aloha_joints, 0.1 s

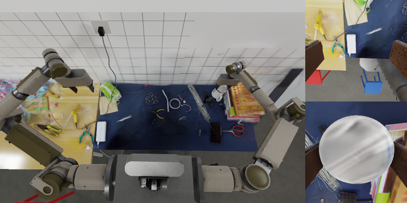R joints -11 48 -63 -94 -80 -159, 603 -511 135, 0 0 -100, 0 -100 0, 76. L joints -30 37 -103 -114 108 -57, 420 379 467, 1 -1 -100, 5 -100 1, 84. Camera 42 -3 1260, 37 1 -93, 1 -100 -1
[-0.523, 0.645, -1.802, -1.994, 1.879, -0.999, 1.00, -0.188, 0.829, -1.103, -1.635, -1.389, -2.779, 0.91]

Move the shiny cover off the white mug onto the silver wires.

[-0.526, 0.644, -1.797, -1.993, 1.882, -0.993, 1.00, -0.188, 0.829, -1.103, -1.635, -1.389, -2.779, 0.84]
